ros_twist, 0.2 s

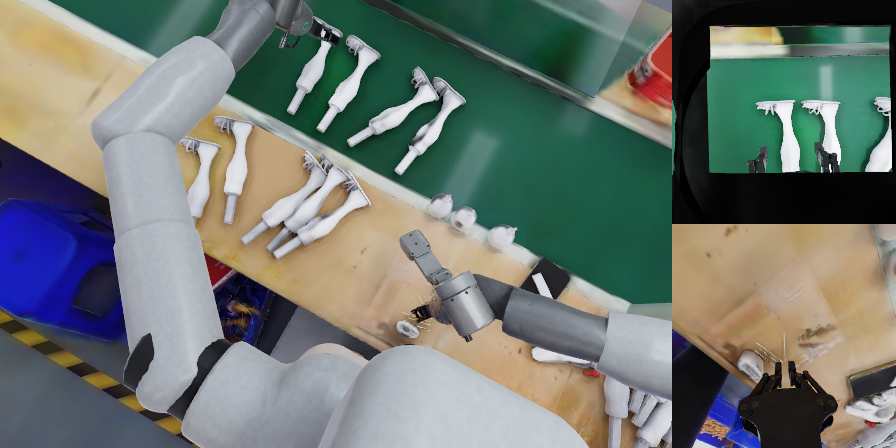R 224 -37 54, 0 0 -100, 84 -55 0, 10. L 605 437 114, 44 3 -90, 7 -100 0, 72. Camera 117 114 962, 18 10 -98, 49 -87 0

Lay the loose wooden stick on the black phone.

right_twist: {linear: {x: 0.001, y: 0.001, z: -0.041}, angular: {x: 0.00, y: 0.00, z: 0.00}}
right_gripper: {position: 0.009}
left_twist: {linear: {x: 0.000, y: 0.000, z: 0.000}, angular: {x: 0.00, y: 0.00, z: 0.00}}
left_gripper: {position: 0.072}
